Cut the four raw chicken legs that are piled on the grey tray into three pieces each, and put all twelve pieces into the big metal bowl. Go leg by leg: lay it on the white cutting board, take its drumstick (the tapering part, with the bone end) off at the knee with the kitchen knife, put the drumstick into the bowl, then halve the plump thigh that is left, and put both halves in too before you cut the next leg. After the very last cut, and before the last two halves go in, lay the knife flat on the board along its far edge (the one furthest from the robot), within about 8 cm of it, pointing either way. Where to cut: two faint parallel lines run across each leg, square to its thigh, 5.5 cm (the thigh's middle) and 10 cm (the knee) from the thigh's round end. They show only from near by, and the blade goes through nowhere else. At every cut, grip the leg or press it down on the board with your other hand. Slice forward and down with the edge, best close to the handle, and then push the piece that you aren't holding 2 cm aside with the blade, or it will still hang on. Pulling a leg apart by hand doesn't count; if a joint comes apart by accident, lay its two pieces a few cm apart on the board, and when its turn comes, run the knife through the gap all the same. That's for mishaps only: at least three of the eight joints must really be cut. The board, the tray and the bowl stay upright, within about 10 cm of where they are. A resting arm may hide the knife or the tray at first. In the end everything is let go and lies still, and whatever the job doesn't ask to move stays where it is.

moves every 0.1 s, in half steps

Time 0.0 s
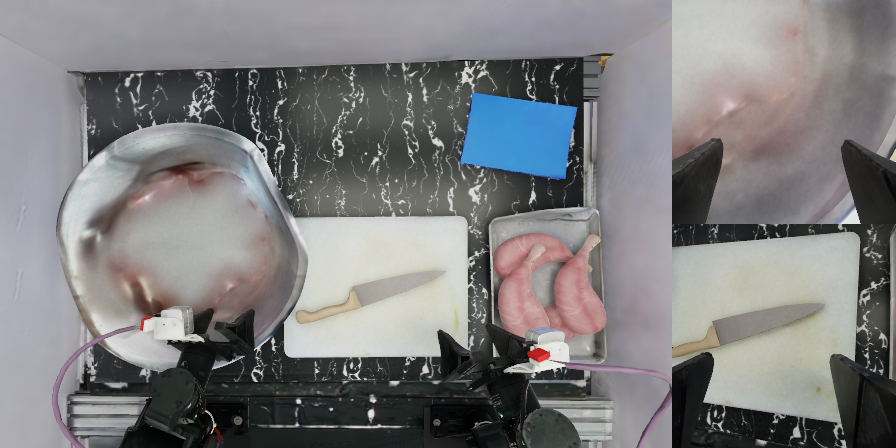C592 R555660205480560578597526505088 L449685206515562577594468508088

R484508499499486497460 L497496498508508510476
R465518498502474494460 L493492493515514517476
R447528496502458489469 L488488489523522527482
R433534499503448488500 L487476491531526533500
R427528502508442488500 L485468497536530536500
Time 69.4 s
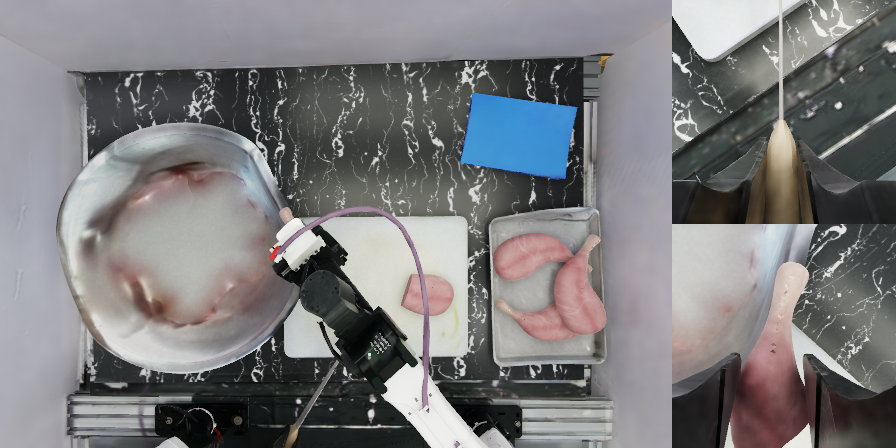C592 R482676240444558560573500568048 L480690145542564565583501445020

R419446528515490517490
R417440531517492518490
R416434533520492520490
R399428544523490523490
R416432533520492520490
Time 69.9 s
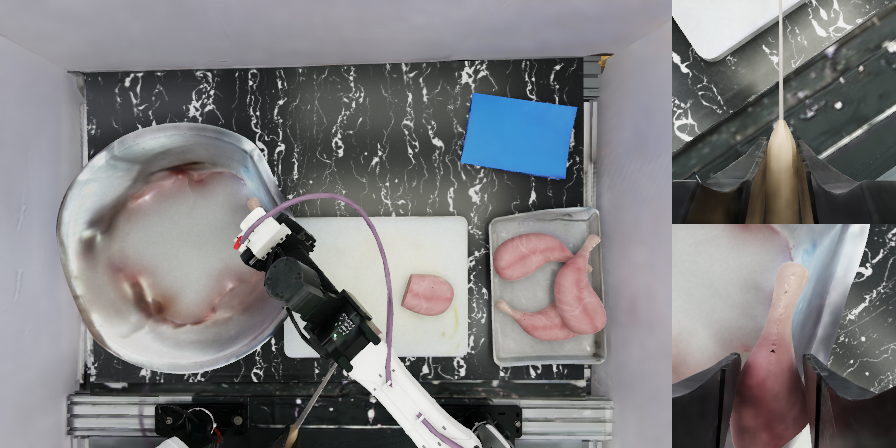C592 R468678245440554559570501571048 L480690145542564564583501445020

R418442530518492519490
R419444532518490519490
R404442540522490522490
R421440532520490520490
R432464522516492515490
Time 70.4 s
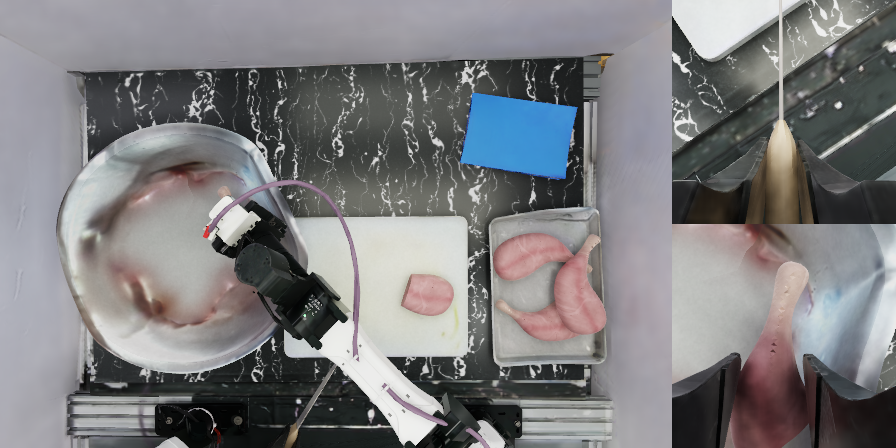C592 R455682250436549559568501574048 L480690145542564564583501445020

R441480516514492512490
R436490525513494513490
R443506520512494511490
R456518516511494509490
R465514513509496508490
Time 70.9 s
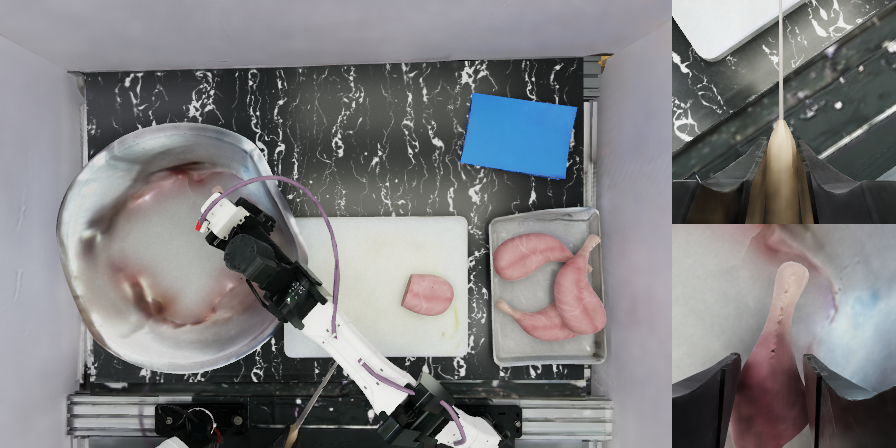C592 R448697252436552556566501575048 L480690145542564564583501445020

R470486516512496511490
R473478516512498511490
R473470516513498513490
R471464515513498513490
R471462515513498513490
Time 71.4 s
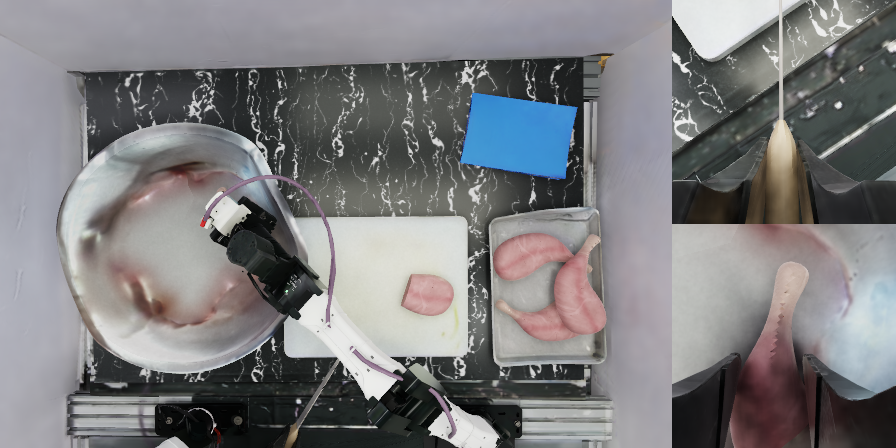C592 R447706252436553556566501575048 L480690145542564564583501445020

R474460514512496511490
R475460512512496511490
R478464512511498509490
R479470510509498508490
R480476508507498507490
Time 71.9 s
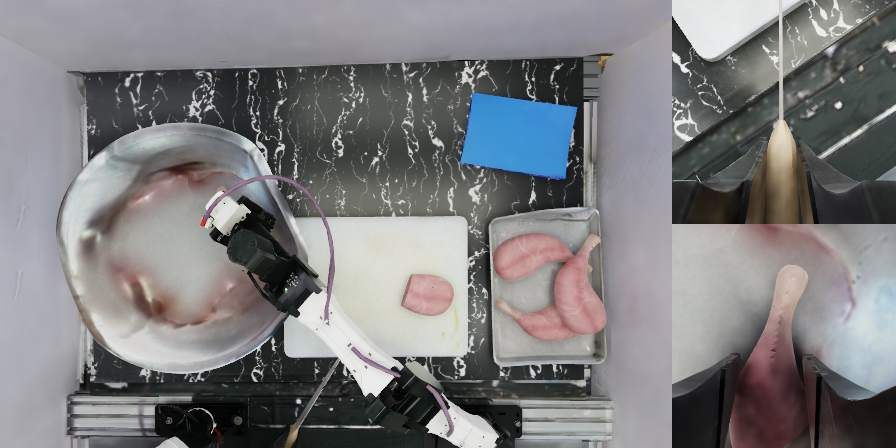C592 R447707253436552556566501575047 L480690145542564564583501445020

R482480509508498506490
R483484508507498504490
R486482507507498504490
R488480507505498503490
R489480505505498503490
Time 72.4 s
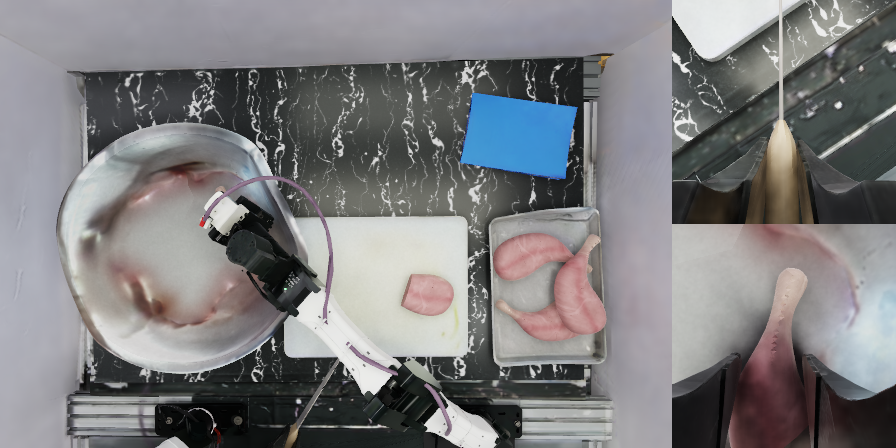C592 R446707253435551556566501575047 L480690145542564564583501445020

R491480506505498503490
R489480505505498503490
R491480506
R492480504
R493480503
R496480502
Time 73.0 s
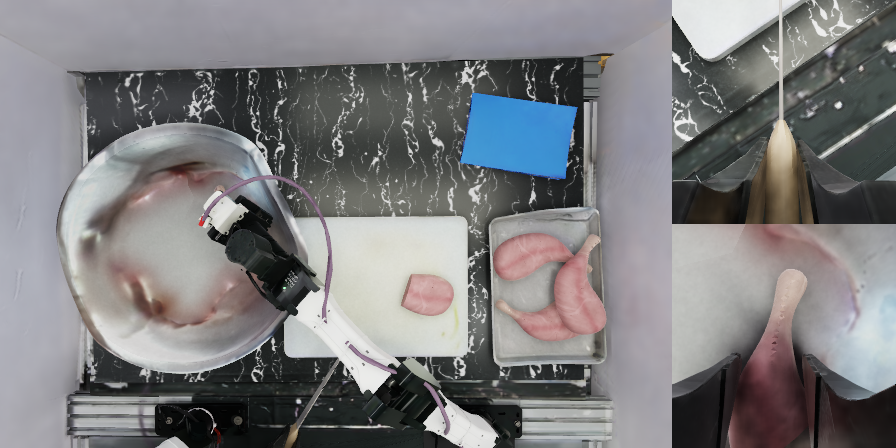C592 R445707254435550557566501575047 L480690145542564564583501445020

R496480502
R496482502
R496482502
R497484501
R498490499
